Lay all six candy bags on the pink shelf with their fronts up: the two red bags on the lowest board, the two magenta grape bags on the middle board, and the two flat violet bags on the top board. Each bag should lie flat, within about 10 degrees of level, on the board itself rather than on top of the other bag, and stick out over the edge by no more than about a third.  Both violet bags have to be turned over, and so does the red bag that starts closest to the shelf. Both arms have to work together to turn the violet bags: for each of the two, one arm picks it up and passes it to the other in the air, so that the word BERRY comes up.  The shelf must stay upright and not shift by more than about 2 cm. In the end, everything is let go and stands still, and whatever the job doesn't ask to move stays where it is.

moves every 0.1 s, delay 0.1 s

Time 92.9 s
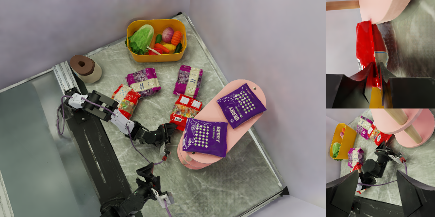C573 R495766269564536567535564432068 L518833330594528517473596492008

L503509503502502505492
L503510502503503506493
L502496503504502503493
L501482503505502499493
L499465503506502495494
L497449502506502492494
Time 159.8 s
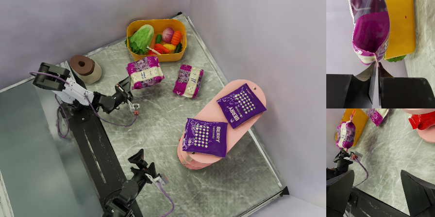C573 R486779285551529581551566444084 L460805384572511568489599496003

L526481491499518498497
L535474491499523498497
L543471492500527499497
L547471493501530501497
L548474490503532502497
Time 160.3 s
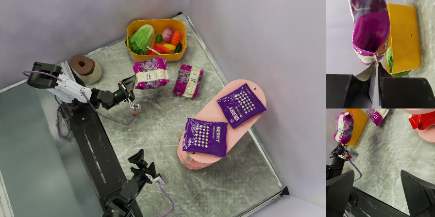C573 R486779285551529581551566444084 L469797383584509553492600496003

L548476486503534503497
L547475483503535502497
L545474481503536501497
L542471480503536500497
L540471479503536499497
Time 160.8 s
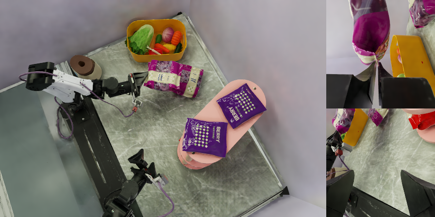C573 R486779285551529581551566444084 L486788382597511521488599501003

L539473477504536499497
L538476476504537499497
L537480474504536500497
L536480473503536500497
L538482470502531499497
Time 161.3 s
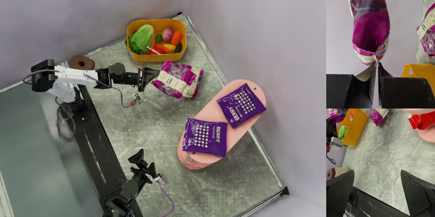C573 R486779285551529581551566444084 L499779378599511489490599506003

L539485468502527499497
L534491472501521499497
L535497473501514500497
L536500472501509500497
L534500472501507499498
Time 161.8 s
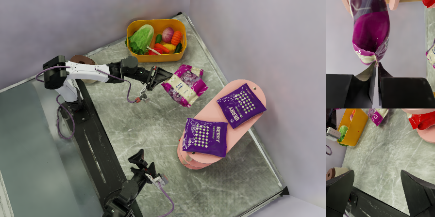C573 R486779285551529581551566444084 L514774369593511465492599509003

L536500474501504499498
L538500480
L534498486
L536498485
L537500484
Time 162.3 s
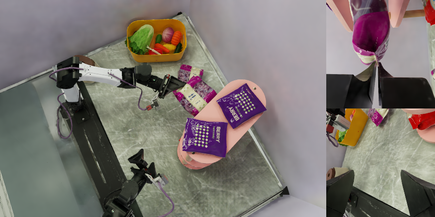C573 R486779285551529581551566444084 L527775360592511462492599510003

L531499487
L534500485
L535502484
L530500488
L532502487
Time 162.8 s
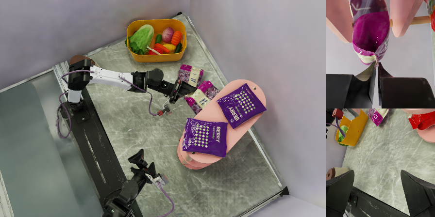C573 R486779285551529581551566444084 L541775353592511463493599511003

L532505487
L538505486
L540508485
L534516487
L529520491
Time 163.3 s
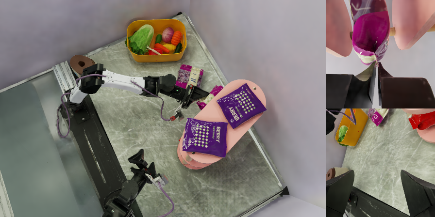C573 R486779285551529581551566444084 L553777348592511462493599511003

L519516495
L514515497
L510511498
L509508497499501497498
L508504497499502496498
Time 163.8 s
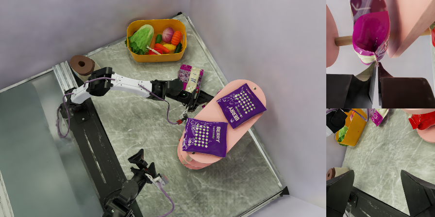C573 R486779285551529581551566444084 L558786348592515464489599512003

L506502497499502495498
L505505497499502496498
L505508497499502496498
L504510497499502497498
L504513497499502497498
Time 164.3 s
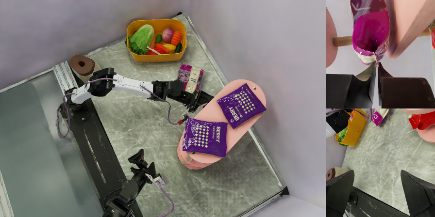C573 R486779285551529581551566444084 L559786348592513464491599511003

L503514497499502498498
L503513497
L502513497
L501513497
L501512497
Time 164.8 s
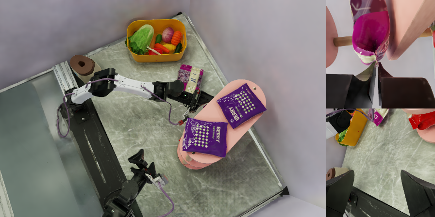C573 R486779285551529581551566444084 L559786348592511464492599511003

L501513497
L501513497
L501513497
L501513497
L501513497
L501512497
L500511497
L500511497
L499511497499501503498
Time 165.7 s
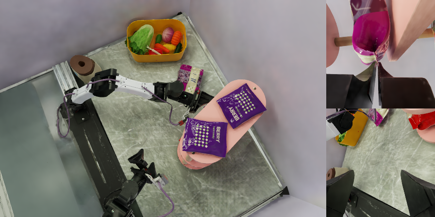C573 R486779285551529581551566444084 L560787348593508463496599511003

L499510498499501503498
L499511498499501503498
L499511498499501503498
L499510497499501503498
L500510498499501503498
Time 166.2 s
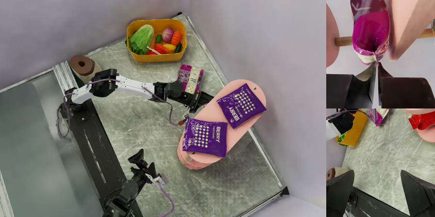C573 R486779285551529581551566444084 L560787348593508463496599511003

L500510498499501504498
L500510497499501504498
L500510498499501503498
L500510498499501503498
L500510498499501503498
L500510498499501504498
L499510498499501504498
L499512497499501504540
L499513498499501504540
L492510502499501504540
L484508506499501504521
L475504512499501505517
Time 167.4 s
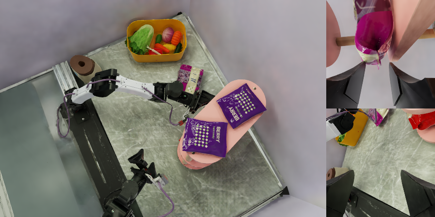C573 R486779285551529581551566444084 L559788347593508463496599511046

L468488518499501503509
L463468521
L460464527
L459469531493496501500
L459478529487493504500
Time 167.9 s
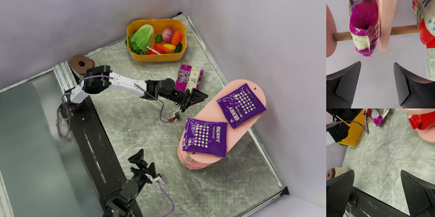C573 R486779285551529581551566444084 L547788352592511462492599510060

L465492523475488509500
L472503519466484513500
L479511517459480514500
L481517516456477515500
L481519512454476514500
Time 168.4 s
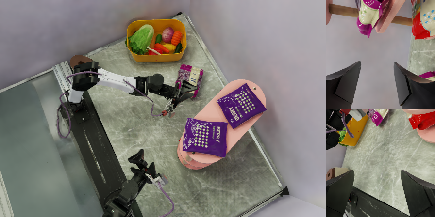C573 R486779285551529581551566444084 L537791358596512473481595474060

L481517507453476512500
L481514505452476509500
L481513506451475508500
L481513505451474506495
L482513504451473504495
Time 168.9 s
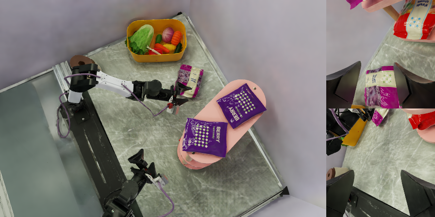C573 R486779285551529581551566444084 L532801357598516490481568429059

L482513502452473502493
L483512502452472500500
L484510502452472498495
L485509502453471496500
L486509502453470494495
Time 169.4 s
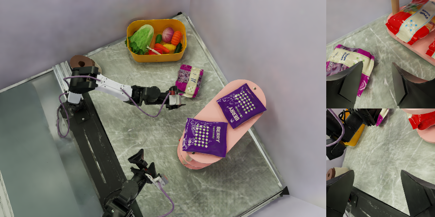C573 R486779285551529581551566444084 L527809354597520509505520402051

L486510502454469492500
L487511502455469491500
L487513503456469490500
L488516505457468488500
L488519506458468488500
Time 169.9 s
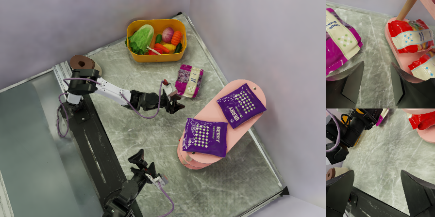C573 R486779285551529581551566444084 L524811351592521531538462416048

L489523508459468487500
L488527509460468486500
L487528511461468484500
L487528512462468483500
L487526514464467480500
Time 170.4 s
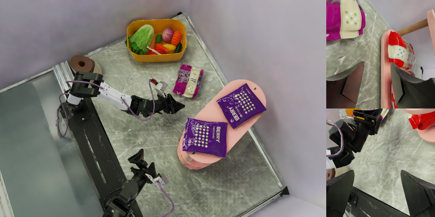C573 R486779285551529581551566444084 L524815350583524550547421460048

L487525516466467478500
L487527520470468478500
L487527523473470477500
L491527526481476482500
L494526526487481487500
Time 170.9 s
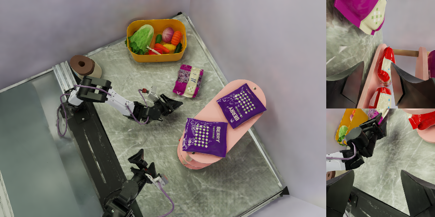C573 R486779285551529581551566444084 L523822354572525565527404508048

L495518521494487494500
L495511517498491498500
L495504513501493501500
L495503512502494503500
L495506512503495504500
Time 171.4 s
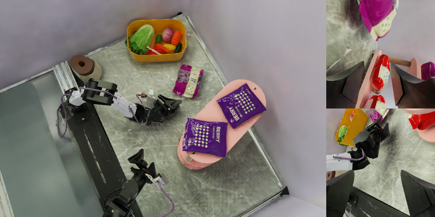C573 R486779285551529581551566444084 L523825356570524568517403517048

L495506511503495505500
L495507511503496505500
L495508511503496506500
L495508511503496506500
L494508511503496506500
L494508511503496506500
L494508511503496507500
L494508511503496507500
L494508511504496507500
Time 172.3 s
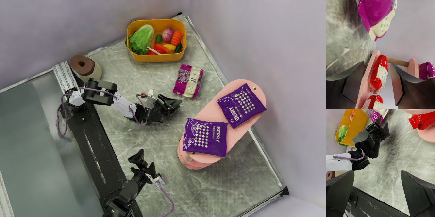C573 R486779285551529581551566444084 L523824356570524568515403518048

L494509511504496507500
L494509511504496507500
L494508511504496507500
L494509511504496507500
L494509511504496507500
L494508511504496507500
L494508511504496507500
L495508511504496507500
L494508511504496507500
L494509511504496507500
L494509511504496507500
L496513520504496507500
L497519528504497507500
L499523535504498507500
L499529538504499508500
L500530535504501509500
L502528531504502509500
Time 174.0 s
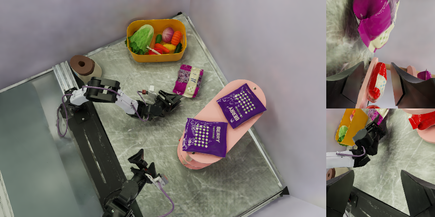C573 R486779285551529581551566444084 L524826364569522569513403519048

L505524528504503509495
L506522528504503508495
L508518527503503508493
L511513526503503507500
L510508519503502506500
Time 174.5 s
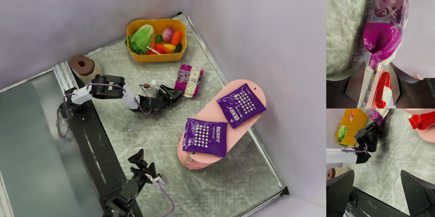C573 R486779285551529581551566444084 L526833373570524568516403518042

L508505512503502505500
L504506507503501506494
L503507506503500507494
L502508509503499507489
L502508510503499507492
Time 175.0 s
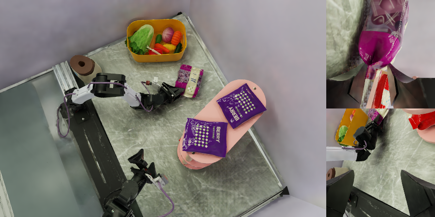C573 R486779285551529581551566444084 L528832375571523566516403517035

L502509510503499507487
L501510511503499507492
L501510513503499507487
L501511514503499508491
L501511514503498508488
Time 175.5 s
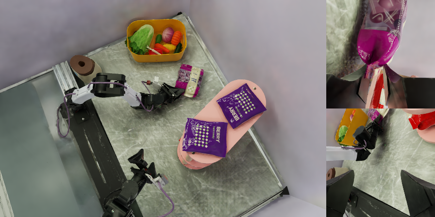C573 R486779285551529581551566444084 L529831375573522565514403517016

L500513514503498509493
L500513514503498508487
L500513514503498508491
L500513514503498508494
L500513514503498509495
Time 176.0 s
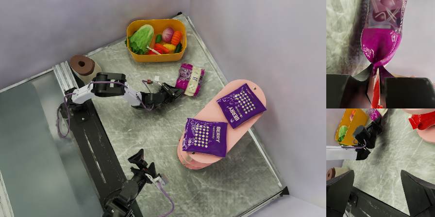C573 R486779285551529581551566444084 L530831376573522565514402517005

L500513513503498509495
L499513513503498509495
L499513512503498509495
L499514512503498509496
L499514512503498509496
L499513512503498509496
L499514512503498509496
L498514512502498509496
L498514512502498509496
L498514511503498509496
L498514511503498509496
L498514512503498509496
L498514512502498509496
L498514512502498509496
L498514511503498509496
L498514511503498509496
L498514511503498509496
L498514512502498509496
L498514512503498509496
L498514511502498509496
L498514509502498509496
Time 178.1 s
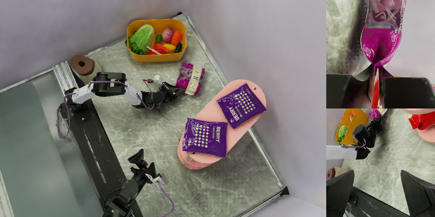C573 R486779285551529581551566444084 L530830377573522565514402517004

L497514508502498508496
L497514508502498508496
L497514508502498508496
L497514508502498508496
L497514508502498508496
L497514508502498508496
L497502508503498507496
L496491507504498506496
L495473505505498503496
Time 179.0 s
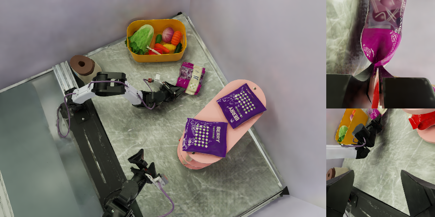C573 R486779285551529581551566444084 L531830378572522566515402516004

L494456504506498501496
L492439502507498498496
L491424501508498493496
L491417499508498489496
L491419497507498487496
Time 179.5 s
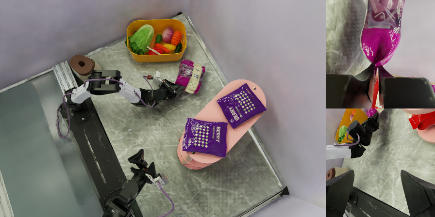C573 R486779285551529581551566444084 L530820378572520567519402508004

L492439497505498490496
L492457498503498492496
L493470497502498493496
L494474497501499494496
L494473496501499493496
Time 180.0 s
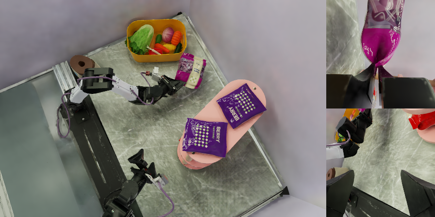C573 R486779285551529581551566444084 L529811379571515569516401505004

L495473496500499493496
L495473496500499493496
L495473496500500493496
L495473495500500493496
L496473495500500493496
L496473495500500493496
L496472495500500492496
L496472495500500492497
L496472495500500492497
L496472495500500492497
L496472495500500492497
L496473496500500492497
L498474496500500493497
L499481498500500494497
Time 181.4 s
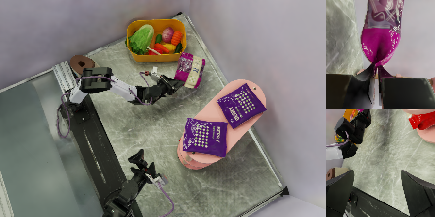C573 R486779285551529581551566444084 L528808379571513569514401504004

L500491499
L500497499
hold
hold
hold
hold
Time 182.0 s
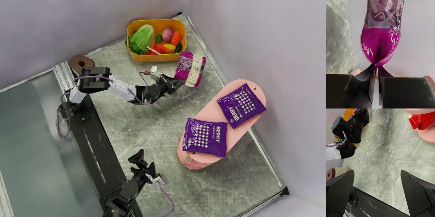C573 R486779285551529581551566444084 L528804379572510569510401504004

hold
hold
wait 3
L499498496501504504497
L498495491502509507497
L496492486502516511497
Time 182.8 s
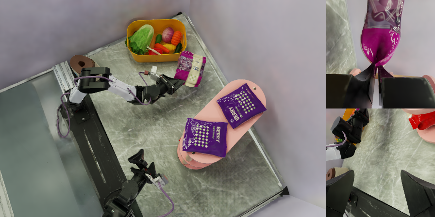C573 R486779285551529581551566444084 L527804378572511568511401503004

L495489483501521514497
L494490483500525516497
L494496483499526518497
L491504488498527519497
L490510488497527520497
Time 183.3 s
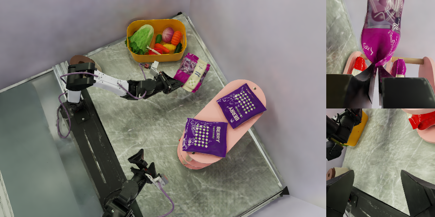C573 R486779285551529581551566444084 L525795371585517550521402499004

L489510486496529519497
L488504485495530517497
L487496483495531514497
L487486483495531511497
L487478482495531509497
